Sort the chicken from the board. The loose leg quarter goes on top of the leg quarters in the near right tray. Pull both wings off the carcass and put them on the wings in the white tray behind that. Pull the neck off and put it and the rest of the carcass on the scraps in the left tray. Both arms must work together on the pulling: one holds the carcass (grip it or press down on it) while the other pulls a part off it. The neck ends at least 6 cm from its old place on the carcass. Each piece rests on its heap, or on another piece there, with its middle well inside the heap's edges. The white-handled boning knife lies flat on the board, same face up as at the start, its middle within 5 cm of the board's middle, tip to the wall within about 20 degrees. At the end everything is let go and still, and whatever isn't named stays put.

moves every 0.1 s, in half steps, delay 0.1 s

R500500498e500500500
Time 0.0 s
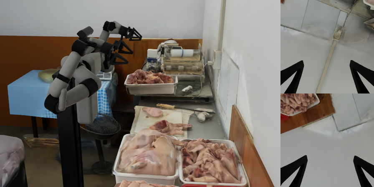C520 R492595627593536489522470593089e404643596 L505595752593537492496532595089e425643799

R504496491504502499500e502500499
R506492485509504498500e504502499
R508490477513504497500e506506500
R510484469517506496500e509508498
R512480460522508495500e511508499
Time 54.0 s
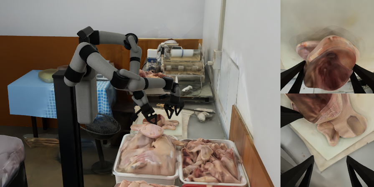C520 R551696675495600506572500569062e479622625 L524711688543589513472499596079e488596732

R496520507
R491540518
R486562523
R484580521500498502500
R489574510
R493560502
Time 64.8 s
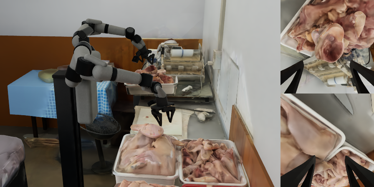C520 R534676611516598488581494558056e442598598 L516648802530589533426500568089e415583789

R427540585499444512500 L496470468
R425550584502444509500 L497472470
R429560579504444507500 L498478477
R431570578506444508500 L499482479
R446558559506456508500 L500484484
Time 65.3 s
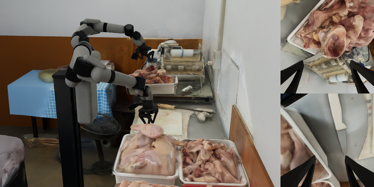C520 R515689631510599494543501590056e440599597 L515641795530589533427500568089e413583789

R461542548505468505500 L500486485
R487516528502484500500 L498492491
R497502514502492500500 L500496494
R501496504 L500498494
R503496505 L500498494
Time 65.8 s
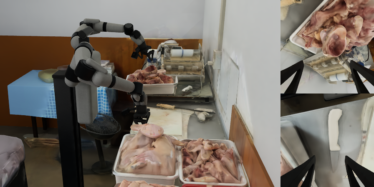C520 R507697638507600498526500597056e442602597 L515640794531589533427500568089e412583789

R505496503 L499498496
R505496503
R503496503
R504496501
R504498501
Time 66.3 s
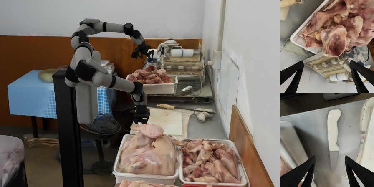C520 R507697638507600498525500597056e443603597 L515639793531589533427500568089e412583789

R510520502500498498496
R517544504500496498500
R517570506500496502500
R516582510501496502500
R510572509
R502562507
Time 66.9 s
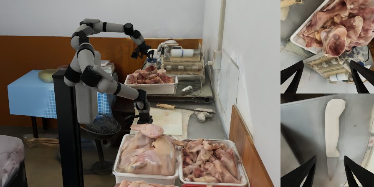C520 R512710639508600498521500598053e449610598 L515639793531589533427500568089e412583789

R501546502
R500538502
R500520502
R500508500
hold
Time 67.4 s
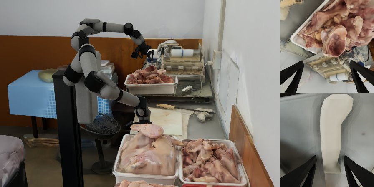C520 R512719640507600499521500598053e452616599 L515639793531589533427500568089e412583789

hold
R500502500500502500460
R500502498500502500460
R500502500500500500463
R498502500500500500472
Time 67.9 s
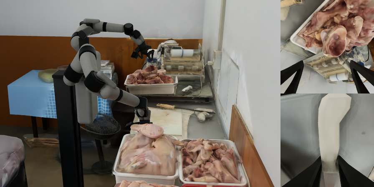C520 R512719639508600499521499598030e452616599 L515639793531589533427500568089e412583789

R498500500500500500472
R498500500500500500472
R501478511
R503454521
R511430554
R520418575
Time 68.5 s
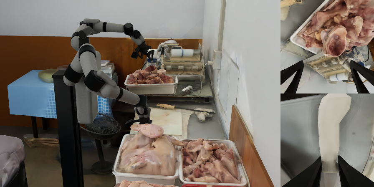C520 R512714643507600499521499598030e453616600 L515639793531589533427500568089e412583789

R526444603499494498490
R528472629500488498490
R525490640502488500490
R523496638502490500490
R525498632500492500490
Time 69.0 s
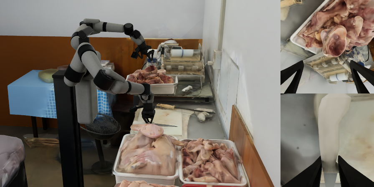C520 R518706670508600499516500599030e463618608 L515639793531589533427500568089e412583789

R518500634502492500490
R518502632502492500490
R517506628502490500490
R513526598502494500490
R508542568
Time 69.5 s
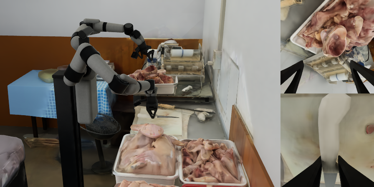C520 R523708701508600500510499600030e477628625 L515639793531589533427500568089e412583789

R502542532
R501534511
R499516504
R499504504
Re503490505
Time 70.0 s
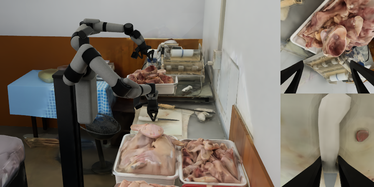C520 R524716706508600500511500599030e480634632 L515639793531589533427500568089e412583789

hold
R502496500
R504494499
R502496499
R502496500
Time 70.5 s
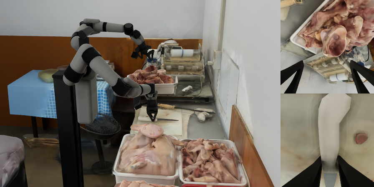C520 R524716707508600500510500600030e480634632 L515639793531589533427500568089e412583789

hold
hold
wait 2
R500500500500500500528
R500500500500500500528
R500500500500500500524
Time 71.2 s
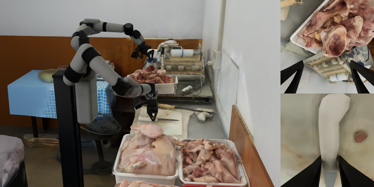C520 R524715707508600500510500600042e480633632 L515639793531589533427500568089e412583789

R498502500500500500505
hold
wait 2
R498472500
R497442497
R489398487
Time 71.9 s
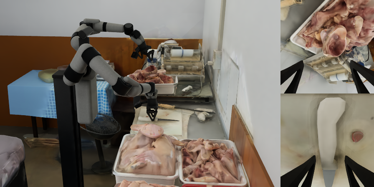C520 R523712708508600501509498600056e480631631 L515639793531589533427500568089e412583789

R485376469
R473374452
R465384442
R469414445e462418455
R480436456e466430471
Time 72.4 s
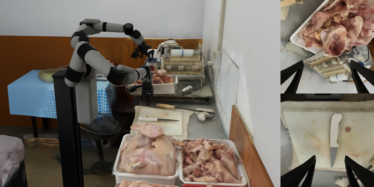C520 R515684701508600501508498600056e475615620 L515639793531589533427500568089e412583789

R492470475
R494490490
R497502495
R496504499
R496504499
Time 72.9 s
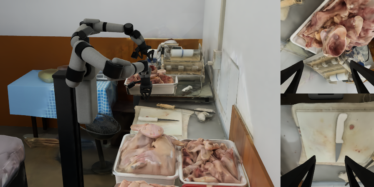C520 R514678697509600500509499600056e471607617 L515639793531589533427500568089e412583789

R498504500
hold
hold
hold
hold
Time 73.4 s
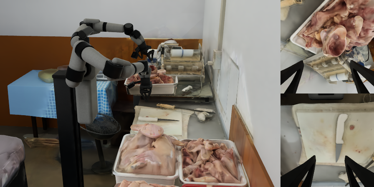C520 R514678697509600500509500600056e471607617 L515639793531589533427500568089e412583789

hold
hold
hold
hold
hold
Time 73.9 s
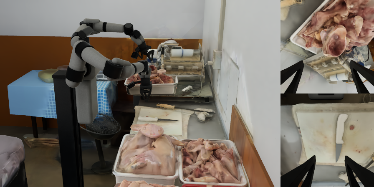C520 R514678697509600500509500600056e471607617 L515639793531589533427500568089e412583789

done
